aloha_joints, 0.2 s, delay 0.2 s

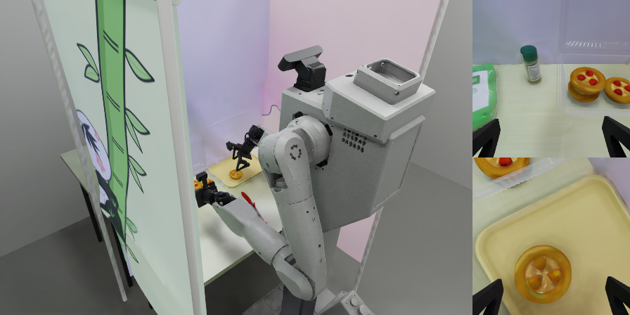R joints -8 -6 11 98 57 -41 78, 574 -91 88, 31 38 -87, 86 -50 9, 89. L joints -30 3 2 -125 3 26 0, 455 241 150, 93 0 -36, -1 -100 -1, 89. Camera -568 875 1149, 63 -53 -56, -65 -76 0
[-0.521, 0.058, 0.038, -2.183, 0.054, 0.457, 0.003, 0.99, -0.138, -0.112, 0.188, 1.714, 0.991, -0.709, 1.367, 0.99]

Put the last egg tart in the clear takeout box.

[-0.521, 0.058, 0.038, -2.183, 0.054, 0.457, 0.003, 0.99, -0.117, -0.090, 0.177, 1.695, 0.994, -0.695, 1.350, 1.00]
